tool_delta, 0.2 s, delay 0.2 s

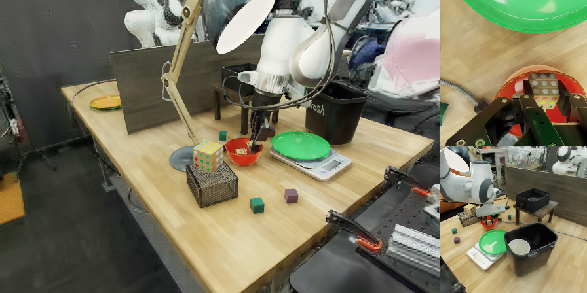R 95 378 678, -19 98 -3, 11 -1 -99, 30. Camera 434, -1 49 87, 100 2 0

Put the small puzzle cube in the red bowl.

R492497510501496501471
